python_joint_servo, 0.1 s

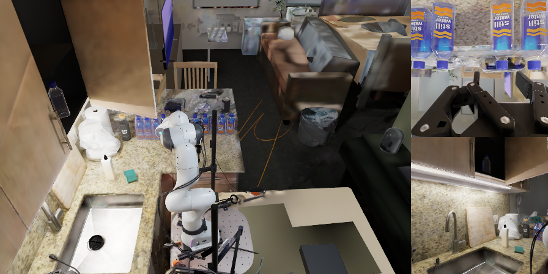R joints -86 23 4 -104 -118 158 128, 83 -779 358, -22 -87 -43, 97 -24 -2, 54. Camera 17 964 1626, -7 -77 -63, -100 10 0
arm.servo_j([-1.501, 0.407, 0.062, -1.821, -2.053, 2.750, 2.227])
arm.gripper.move(0.054)

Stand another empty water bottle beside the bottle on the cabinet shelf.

arm.servo_j([-1.492, 0.484, 0.081, -1.731, -2.162, 2.729, 2.324])
arm.gripper.move(0.053)
